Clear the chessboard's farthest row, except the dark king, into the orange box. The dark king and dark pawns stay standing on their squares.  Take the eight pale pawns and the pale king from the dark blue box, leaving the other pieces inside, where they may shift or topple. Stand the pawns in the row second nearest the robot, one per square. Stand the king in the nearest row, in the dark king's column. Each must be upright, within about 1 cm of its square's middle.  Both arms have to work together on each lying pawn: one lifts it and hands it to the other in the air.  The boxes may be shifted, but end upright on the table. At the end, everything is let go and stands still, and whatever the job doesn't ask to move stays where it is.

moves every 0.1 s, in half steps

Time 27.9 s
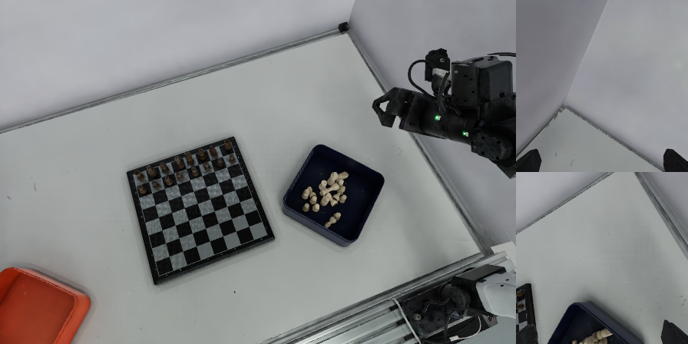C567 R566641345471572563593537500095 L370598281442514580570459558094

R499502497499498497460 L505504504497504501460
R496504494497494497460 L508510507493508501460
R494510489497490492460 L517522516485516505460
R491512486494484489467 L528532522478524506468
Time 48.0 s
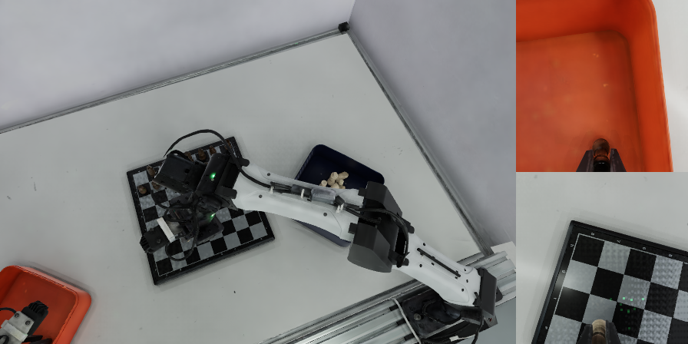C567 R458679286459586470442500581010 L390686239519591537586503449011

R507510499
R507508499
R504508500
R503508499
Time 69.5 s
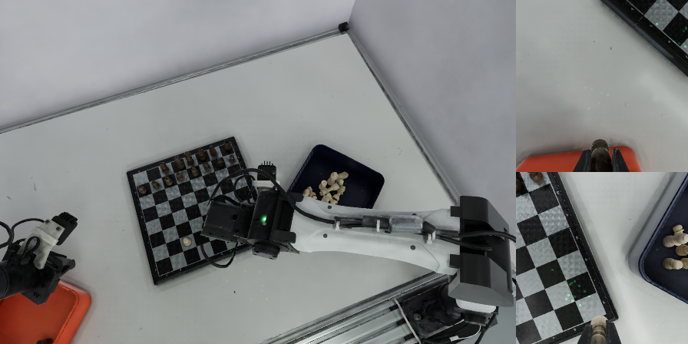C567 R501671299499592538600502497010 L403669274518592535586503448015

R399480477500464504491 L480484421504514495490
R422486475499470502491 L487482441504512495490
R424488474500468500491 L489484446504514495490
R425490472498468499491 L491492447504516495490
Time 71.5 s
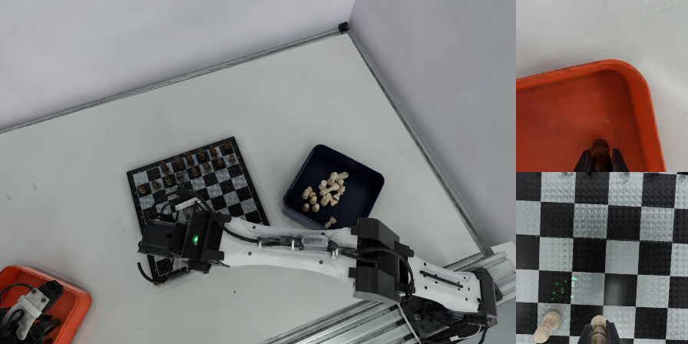C567 R468684294486593535592500538010 L394684248521593532581502441015

R481518482498496506491 L504516510507502494490
R483514483498496506491 L504512510507502494490
R481504484499496508491 L504504510507502494490
R481500484499496508491 L504500510505502493490
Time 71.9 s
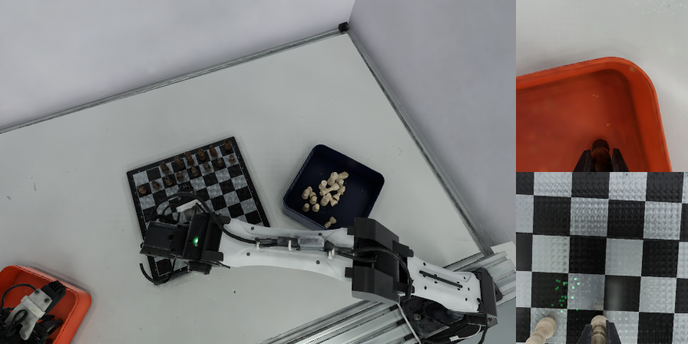C567 R468687294486593535592499538010 L394686248520592533581503441015

R481496484499496508491 L505500509505502493490
R479490483499496508491 L506500507505502493490
R479488483499496508491 L506500507503502493490
R483490484498496506491 L506500507502502494490
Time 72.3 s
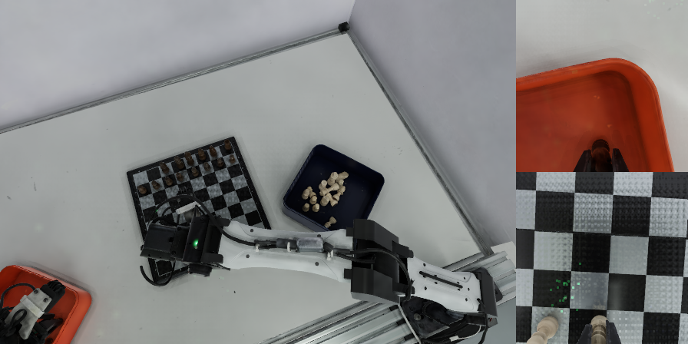C567 R468687293485593534592500539010 L394686248521592534581503441015

R485490490498498506491 L505500504
R488490497 L505500504
R492492503 L503500503
R497498503 L503500503
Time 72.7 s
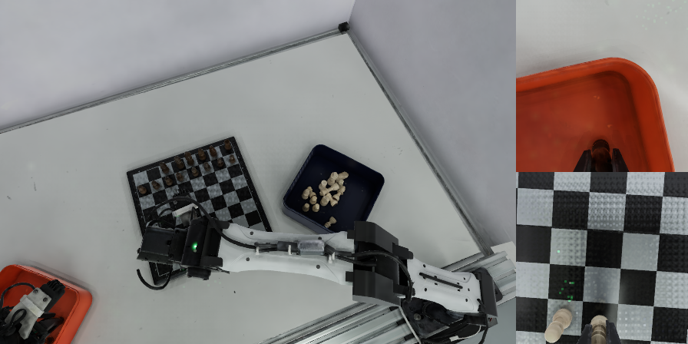C567 R466686291483593534592503540010 L394686249522591534581502441015

hold
R501502503
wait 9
R501500503500500500517 L502500501500502500519
R502500501500500500517 L502500501500502500519
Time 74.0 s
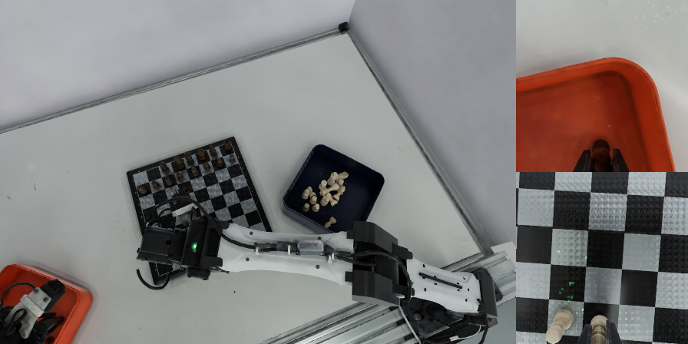C567 R466686291482593534592503540018 L394687249523591534580502441024

R502500501500500500515 L502500501500502500517
L501496503
L499494502
L499494502
R503494499 L497488501
R503488499 L497482501
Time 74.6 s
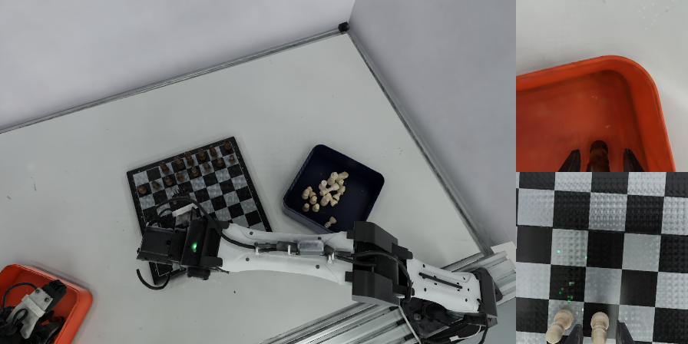C567 R466686291482593533592503540025 L394687249523591533580501440032

R503472497 L496468499
R504456495 L496454499
R511436494 L495436502
R517424496 L497424503
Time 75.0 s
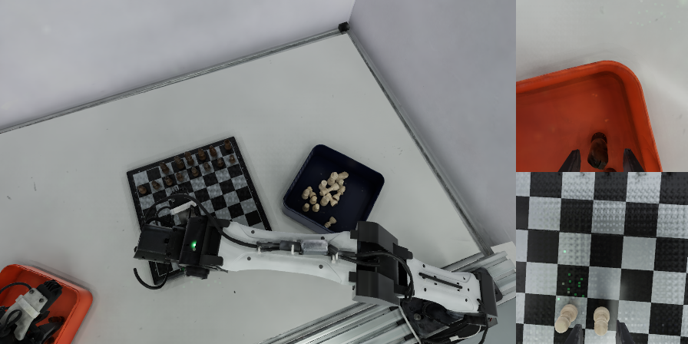C567 R466683291482593534592503540025 L394681249523591534580503439032

R535432499501494498500 L507430516501496498500
R544428503502488501500 L518440524499492497500
R556426511504482506500 L533456546497488497500
R555426518504478512500 L545466561497484497500
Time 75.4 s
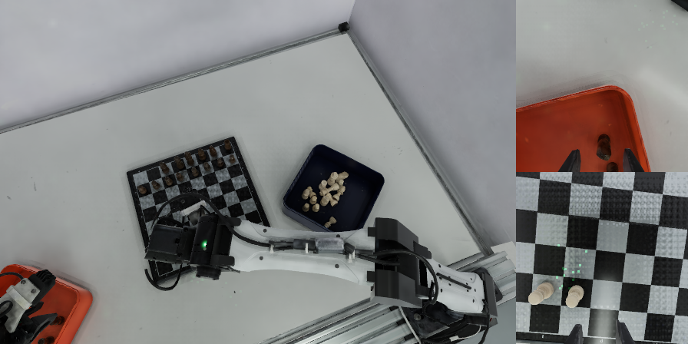C567 R474679290486594532589498545025 L397673254524590536579503439032

R534436522505482515500 L532476554497482497500
R534450529504480517500 L524488559496478499500
R542464530505474515500 L520492568497474501500
R562478527504470510500 L523490582500474504500
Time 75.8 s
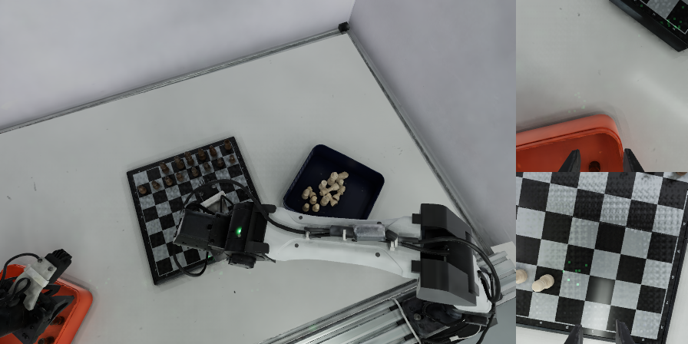C567 R484677294483593531585499552025 L405671262526590534582499442032

R562466533507468516500 L528488593504476506500
R554458537507468520500 L522486595504474506500
R557462536507466520500 L522488597504472506500
R535466527507470516500 L512488578506476507500
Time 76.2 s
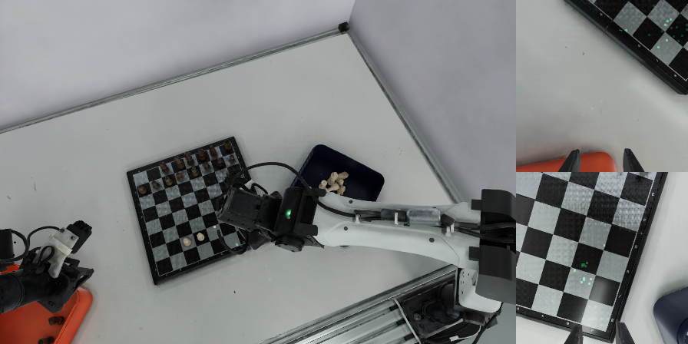C567 R498676299477593529579501561025 L412671274524590535585498447032

R537472526507470516494 L515488575506476507494
R542476525507468514494 L516488578506476507494
R564484528506466511500 L526486592506476507495
R546476525506470511500 L518488578506478507500
